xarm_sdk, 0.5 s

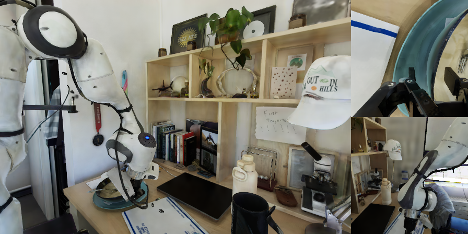R 406 135 53, 2 52 -85, -21 84 51, 46. Camera 88 -553 497, 65 75 -12, 76 -66 0
arm.set_servo_cartesian([406.1, 134.6, 52.9, 149.1, 7.0, -170.2])
arm.set_gripper_position(443)

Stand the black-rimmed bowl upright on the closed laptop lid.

arm.set_gripper_position(1)
